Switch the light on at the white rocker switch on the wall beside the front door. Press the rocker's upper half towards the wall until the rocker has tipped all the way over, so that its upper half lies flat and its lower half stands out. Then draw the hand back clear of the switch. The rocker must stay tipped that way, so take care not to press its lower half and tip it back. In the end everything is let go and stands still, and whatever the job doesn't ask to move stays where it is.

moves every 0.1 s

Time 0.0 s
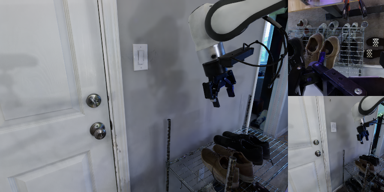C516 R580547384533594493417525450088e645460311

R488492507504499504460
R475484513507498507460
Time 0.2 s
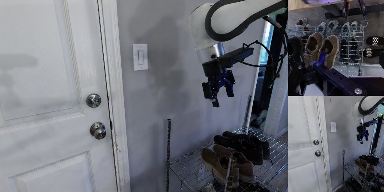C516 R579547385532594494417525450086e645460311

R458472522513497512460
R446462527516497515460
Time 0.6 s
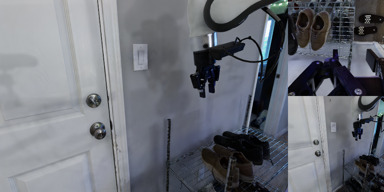C516 R562538393515598510416518450045e645460311

R438453534520496518460
R440454535520497517460
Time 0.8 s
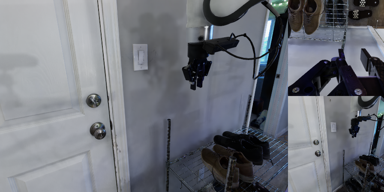C516 R553531397504598520415514449027e645460310

R440455536520497516469
R438456536520497516478
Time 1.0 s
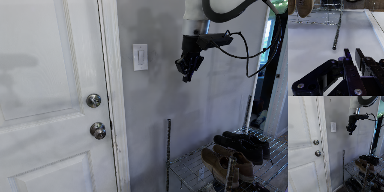C516 R544524402494595530415511449009e645460311

R437457537520497516487
R436457538519497517500
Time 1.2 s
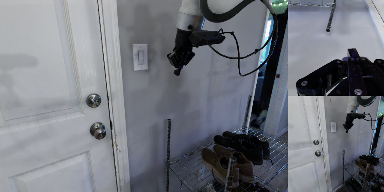C516 R534518406484591539415508448000e643460312

R436457539519497517500
R437457540519497517500
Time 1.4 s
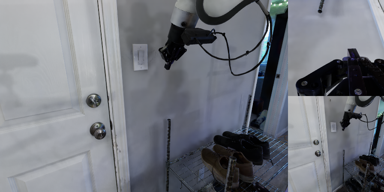C516 R525512411474584547416504446000e641460314

R440459539518497516500
R444461537517497515500
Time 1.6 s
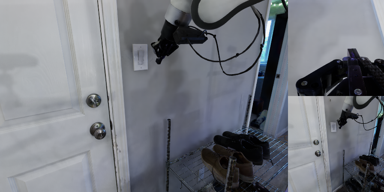C516 R516506416466577554417502445000e638459317

R454468531514498512500
R463474526511499509500
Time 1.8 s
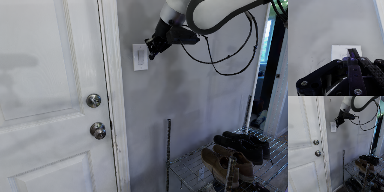C516 R509502419460571559417500444000e635459319

R477482518507500505500
R486488513504500503500
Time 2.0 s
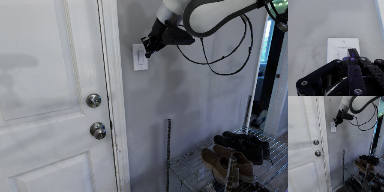C516 R506500421458568560418499443000e634459321

R493491509503501501500
R496492507
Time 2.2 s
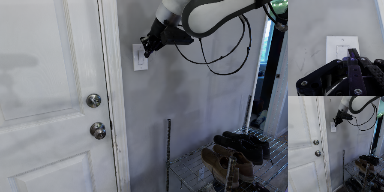C516 R505500422458568560418499443000e633459322

R498493506
R498494506
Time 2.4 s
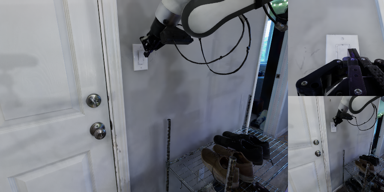C516 R505499422458567561417500444000e633459322

R499495506
R499497504
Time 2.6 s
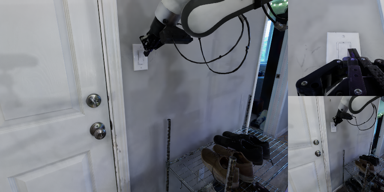C516 R505498423458566562417500444000e633459322

R499499502
hold
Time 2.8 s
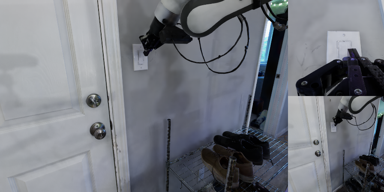C516 R504498423458566562417500444000e632459323

hold
hold
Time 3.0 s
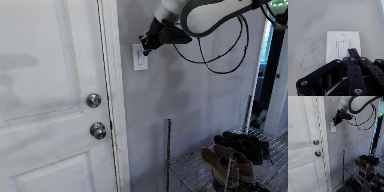C516 R504498423458566562417500444000e632459323

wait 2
R501501502
R500502505
R500502506
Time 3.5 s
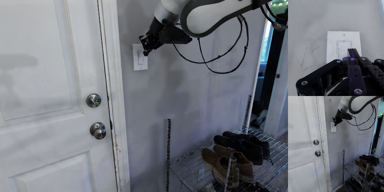C516 R504498424458566562417500444000e632459323

R499503508
R497502509
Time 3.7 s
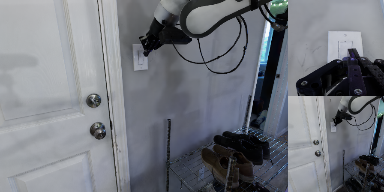C516 R504499425459566562417500444000e632459324

R497502508
R496501509
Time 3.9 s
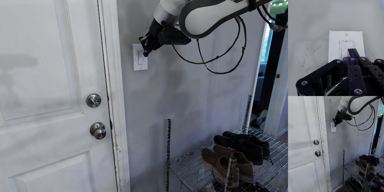C516 R504499426459566562417501445000e631459324

R496501509
R496501508
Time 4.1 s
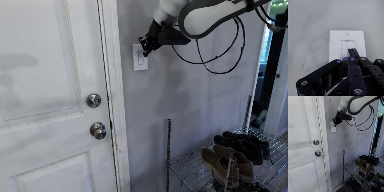C516 R504499427459567562417501445000e631459325

R495501508
R494501508
